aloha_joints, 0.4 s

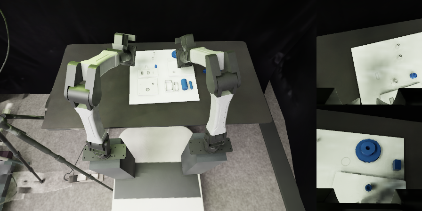R joints 10 114 76 -14 1 3, 466 -169 36, 61 8 -79, 13 -99 -1, 30. L joints -15 109 77 -12 0 0, 470 122 84, 69 -19 -70, -26 -97 0, 30. Camera -192 2 830, 46 -2 -89, -6 -100 -1
[-0.268, 1.899, 1.336, -0.215, -0.004, -0.002, 0.41, 0.177, 1.993, 1.334, -0.250, 0.021, 0.047, 0.40]

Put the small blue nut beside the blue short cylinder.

[-0.268, 1.899, 1.336, -0.215, -0.004, -0.002, 0.40, 0.186, 1.953, 1.330, -0.218, 0.058, 0.068, 0.40]
